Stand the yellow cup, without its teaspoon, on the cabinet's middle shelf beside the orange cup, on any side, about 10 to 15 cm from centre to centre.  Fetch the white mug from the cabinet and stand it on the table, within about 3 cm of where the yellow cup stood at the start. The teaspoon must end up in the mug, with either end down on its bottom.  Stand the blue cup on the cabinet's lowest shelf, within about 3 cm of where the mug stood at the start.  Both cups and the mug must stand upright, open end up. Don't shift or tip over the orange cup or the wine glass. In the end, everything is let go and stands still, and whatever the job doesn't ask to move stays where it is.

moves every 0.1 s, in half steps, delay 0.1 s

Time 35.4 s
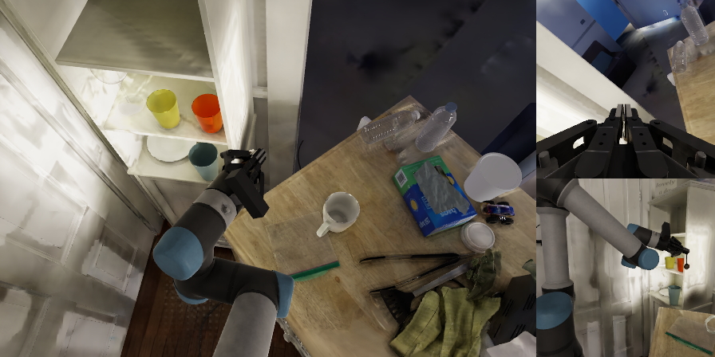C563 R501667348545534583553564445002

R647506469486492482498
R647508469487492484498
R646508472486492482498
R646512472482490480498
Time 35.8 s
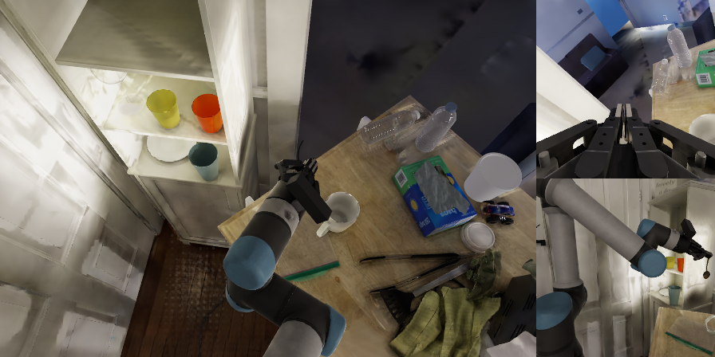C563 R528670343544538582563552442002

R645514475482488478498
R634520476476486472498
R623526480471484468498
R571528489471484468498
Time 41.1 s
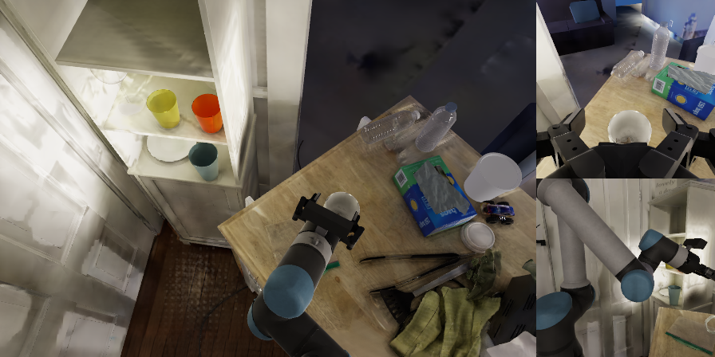C563 R541690329544550574586500449085

hold
hold
hold
hold
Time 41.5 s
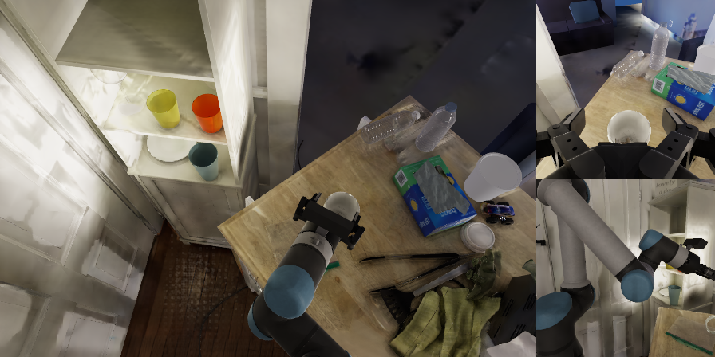C563 R541690329545550574586500448085

hold
hold
hold
hold
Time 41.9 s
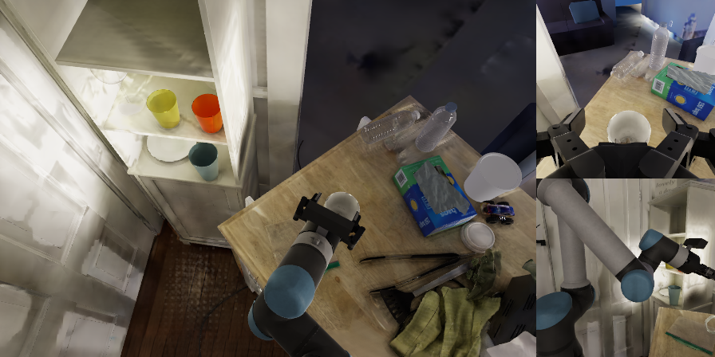C563 R541690329545550574586500448085

hold
hold
hold
hold
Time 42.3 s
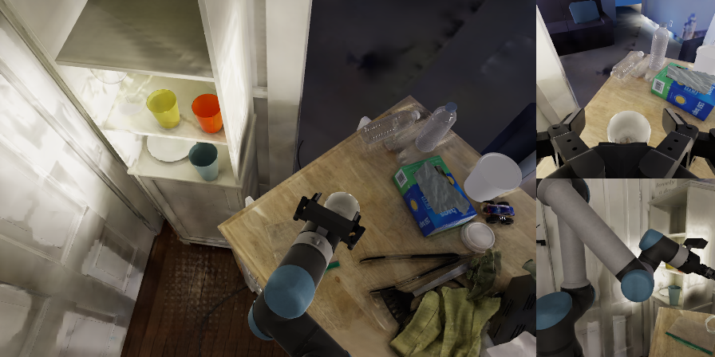C563 R541690329545550574586500448085

done
